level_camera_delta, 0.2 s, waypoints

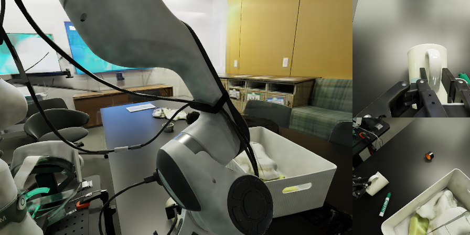R 0 402 410, -24 67 70, 94 -3 35, 27. Camera 508, -2 30 95, 100 6 0

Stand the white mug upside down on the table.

R501510512502500504501
